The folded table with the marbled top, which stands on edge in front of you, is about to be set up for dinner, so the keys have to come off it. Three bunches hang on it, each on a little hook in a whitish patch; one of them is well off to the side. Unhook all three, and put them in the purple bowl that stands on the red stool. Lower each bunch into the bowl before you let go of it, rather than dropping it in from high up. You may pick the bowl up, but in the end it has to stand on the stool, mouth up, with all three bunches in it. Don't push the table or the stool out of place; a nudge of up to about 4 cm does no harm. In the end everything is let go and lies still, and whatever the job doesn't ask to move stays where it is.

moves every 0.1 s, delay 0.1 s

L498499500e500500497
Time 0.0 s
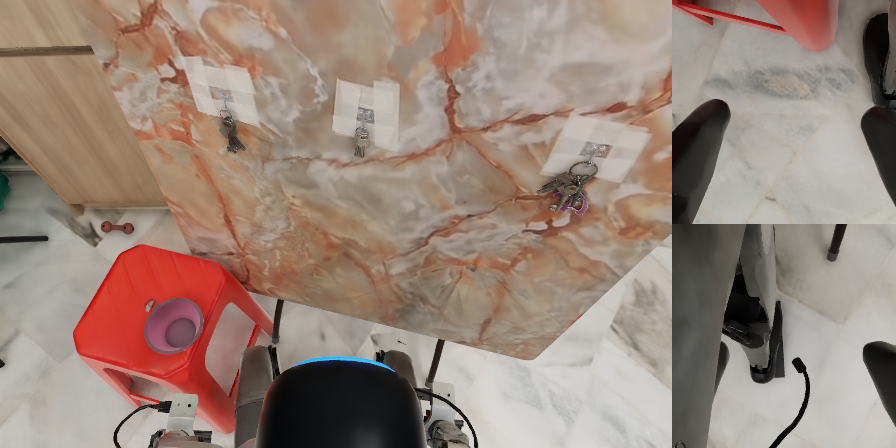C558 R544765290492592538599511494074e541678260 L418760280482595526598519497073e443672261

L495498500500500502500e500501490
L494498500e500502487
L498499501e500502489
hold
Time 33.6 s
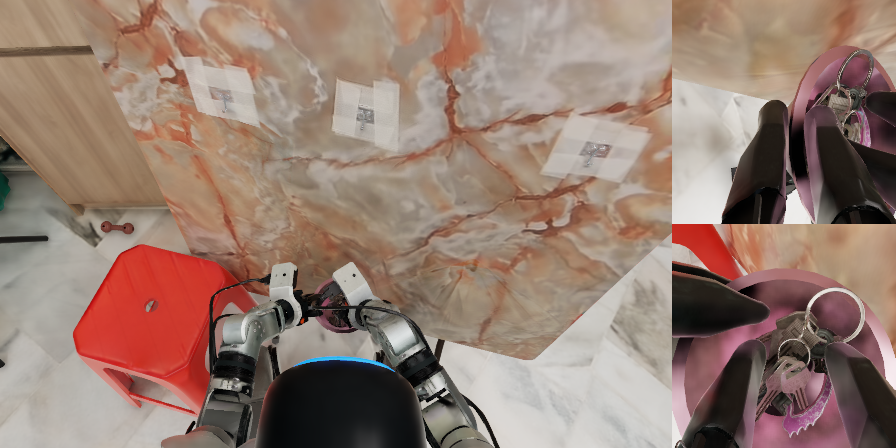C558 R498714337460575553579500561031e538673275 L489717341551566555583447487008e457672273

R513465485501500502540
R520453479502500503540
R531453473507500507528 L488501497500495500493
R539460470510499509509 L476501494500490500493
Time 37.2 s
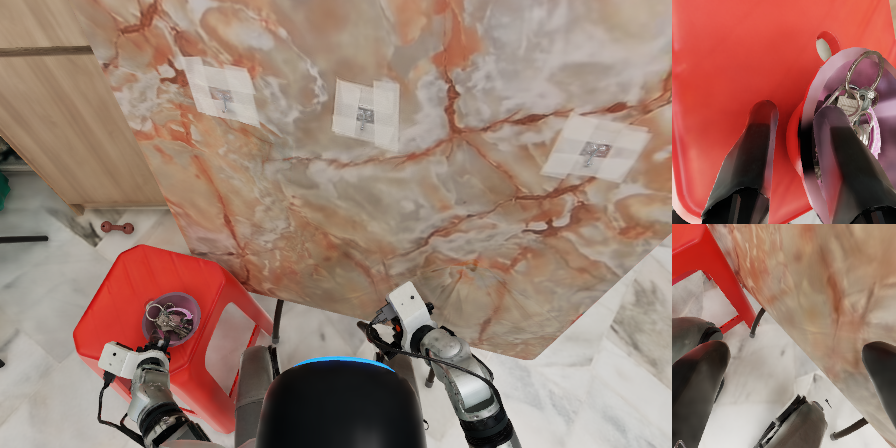C558 R516693323452562562579501561072e554674257 L401730322462566565538446576019e446672263

hold
L503495495500500500511
L507489489500500500511
L511480486501501499506
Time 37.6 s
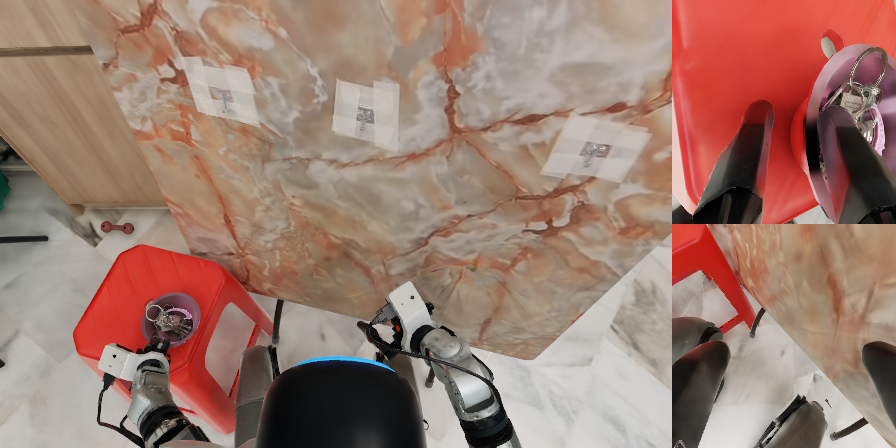C558 R516693323452562562579501561072e554674257 L401731321462566564538448576024e446673262

L510470486
L507462487503500500540
L504457488503500500540
L500459492504501500530
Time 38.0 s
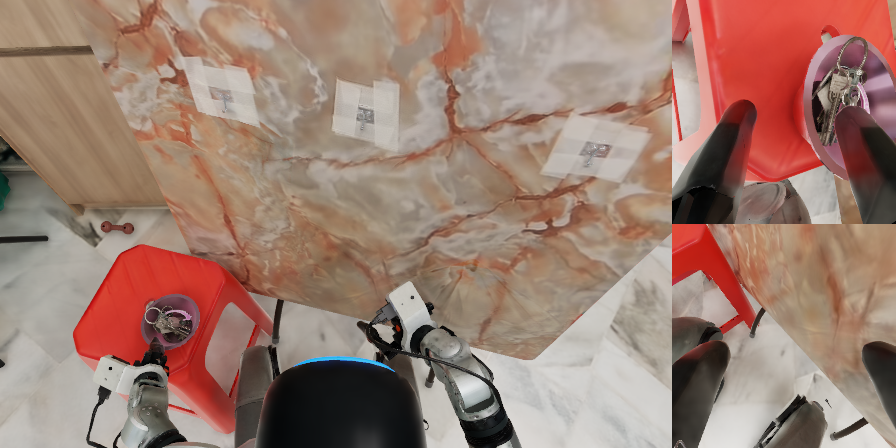C558 R516693323452562562579501561072e554674257 L404722312462568563538449577052e452675252

L499467493503501499511
L500481497
L500490499
L499496500
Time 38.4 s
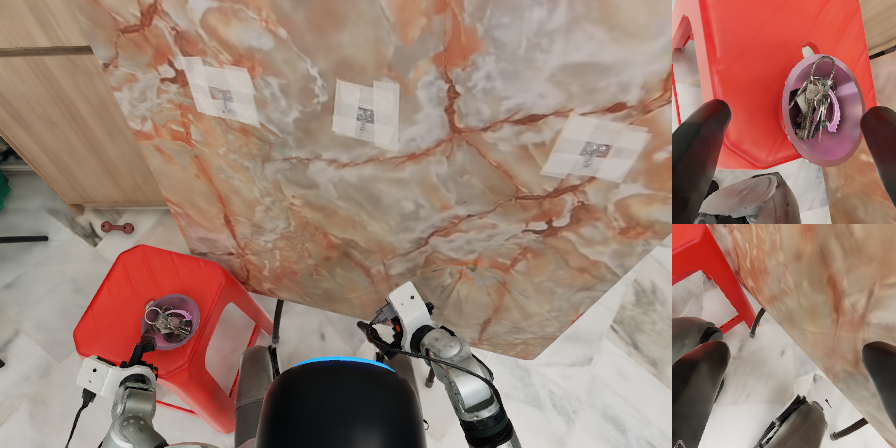C558 R516693323452562562579501561072e554674257 L404713310463567565538448576072e452675248

L499498500
L499498500
L499498500
hold
hold
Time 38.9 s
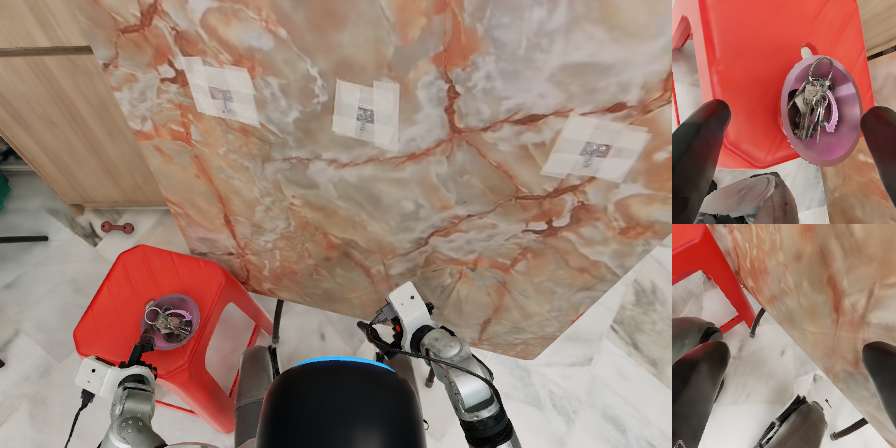C558 R516693323452562562579501561072e554674257 L404712310463566565538447576072e452675248

hold
hold
hold
hold
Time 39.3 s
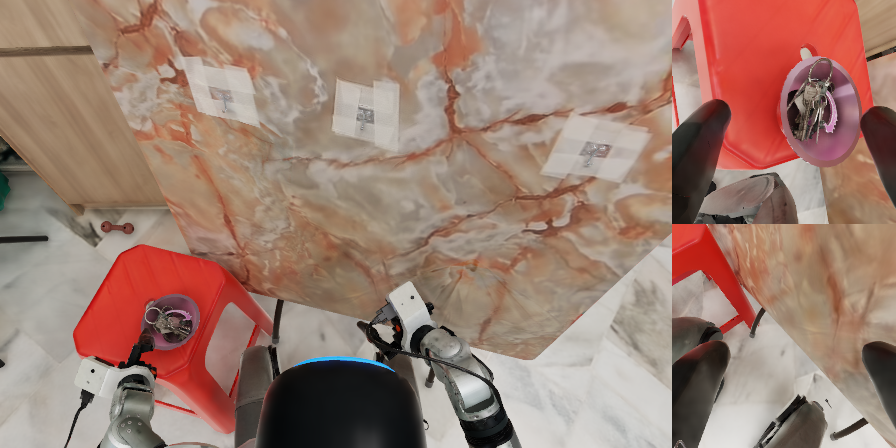C558 R516693323452562562579501561072e554674257 L404712310463566565538447576072e452675248

hold
hold
hold
hold
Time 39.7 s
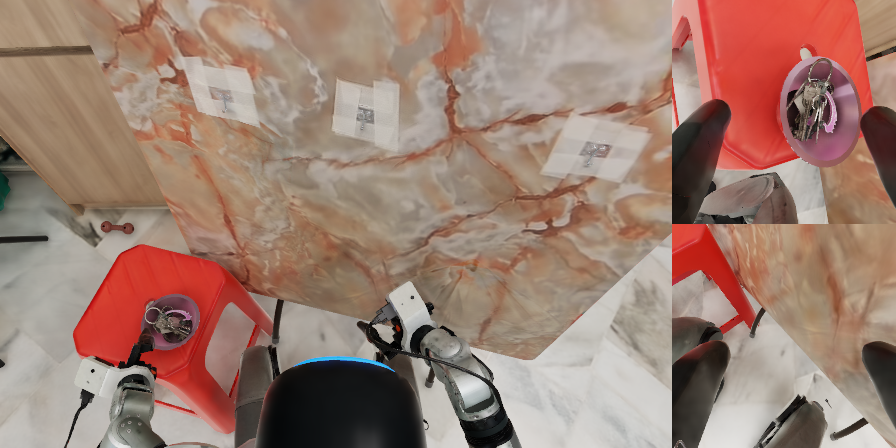C558 R516693323452562562579501561072e554674257 L404712310463566565538447576072e452675248

hold
hold
hold
hold
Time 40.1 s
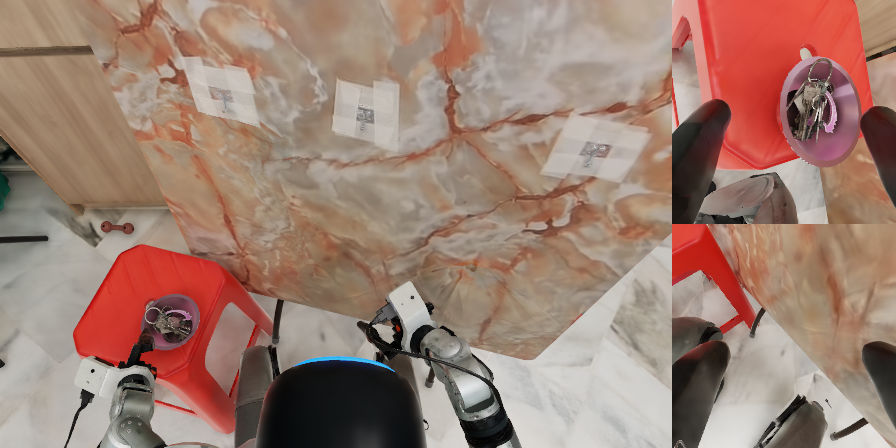C558 R516693323452562562579501561072e554674257 L404712310463566565538447576072e452675248

done
